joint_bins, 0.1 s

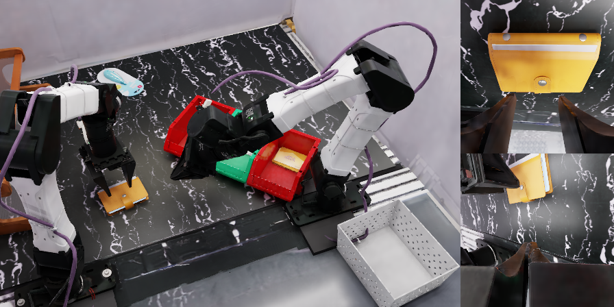R joints 76 72 40 -13 25 82, 127 23 128, 57 52 -64, -6 -75 -66, 0. L joints -31 96 62 -59 1 -39, 201 154 60, -4 0 -100, 17 -99 -1, 44. Camera -579 169 964, 63 -24 -74, -36 -93 0

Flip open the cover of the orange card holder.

128 128 128 128 128 128 0 128 129 129 127 128 128 132
